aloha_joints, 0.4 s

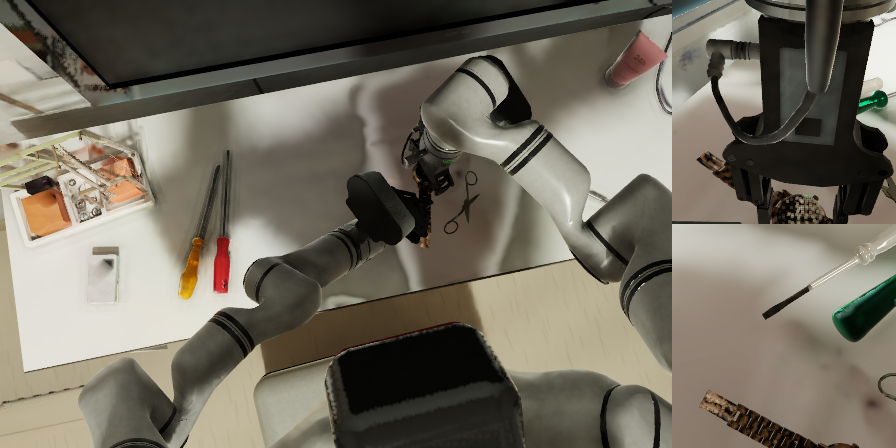R joints 44 118 -99 -64 -151 -92 286, 340 -154 25, 1 0 -100, -97 -24 -1, 44. L joints -29 -125 140 62 125 20 -144, 296 -141 14, 27 -72 -64, -94 -34 0, 0. Camera 135 41 1017, 16 -4 -99, -26 -97 0
[-0.507, -2.177, 2.447, 1.077, 2.181, 0.348, -2.521, 0.00, 0.764, 2.056, -1.727, -1.123, -2.644, -1.611, 4.990, 0.71]

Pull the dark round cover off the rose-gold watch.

[-0.505, -2.177, 2.445, 1.075, 2.197, 0.363, -2.530, 0.00, 0.765, 2.052, -1.738, -1.105, -2.637, -1.589, 4.989, 0.71]
